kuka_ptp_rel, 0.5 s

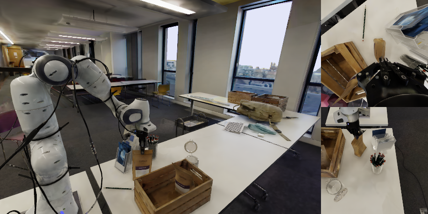R joints 2 -4 4 -144 2 141 33, 458 44 182, 1 0 -100, 47 88 1, 4. Camera 35 -720 720, 57 78 -27, 81 -58 2

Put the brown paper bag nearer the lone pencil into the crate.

PTP_REL {A1 -1.33, A2 -3.42, A3 1.09, A4 2.31, A5 0.53, A6 -6.79, A7 -0.53}
GRIP(0.2)
